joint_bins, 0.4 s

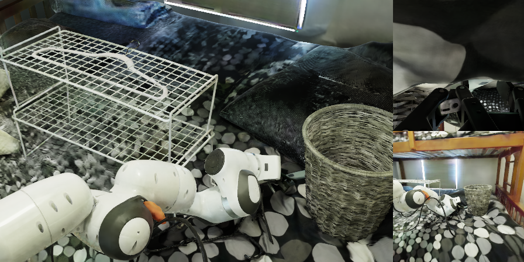R joints 26 92 -21 -35 -26 181 57, 864 336 7, 79 17 -59, -15 98 8, 41. Camera 263 -499 968, 27 74 -62, 94 -34 0

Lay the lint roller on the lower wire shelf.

129 128 127 127 132 129 126 121
